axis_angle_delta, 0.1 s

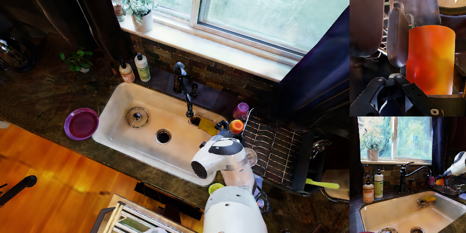R 626 -126 140, 77 -31 -55, 37 93 0, 65. Camera 306 55 912, 31 13 -94, 41 -91 1

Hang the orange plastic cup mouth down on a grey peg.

position: 0.0 0.0 0.0; gripper: 3.1
